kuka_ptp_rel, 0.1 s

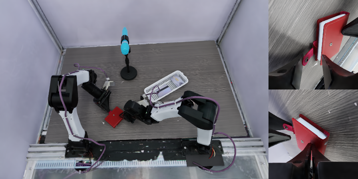R joints 66 105 51 7 14 102, 184 110 31, 48 51 -71, -45 -55 -70, 0. L joints -4 112 65 -62 39 39, 227 200 27, -29 -61 -73, -48 -57 67, 36. Camera -196 -2 953, 51 4 -86, -1 -100 -5

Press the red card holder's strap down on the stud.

L: PTP_REL {A1 -2.38, A2 -3.50, A3 -1.51, A4 1.71, A5 -2.67, A6 -3.22}
L: GRIP(36.4)
